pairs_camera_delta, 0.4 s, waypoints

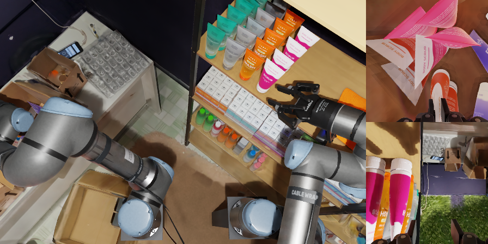R 260 -73 858, -73 -38 57, -58 78 -22, 47. L -615 74 1343, 21 44 87, -54 -69 48, 12. Camera 1463, 1 -31 -95

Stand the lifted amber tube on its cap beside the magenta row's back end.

R: position x=-176 y=+8 z=-2 rotation rx=-1.0 ry=-11.1 rz=-25.6 grip=+1 | L: position x=-2 y=-62 z=-150 rotation rx=+0.5 ry=+0.0 rz=+1.5 grip=-12
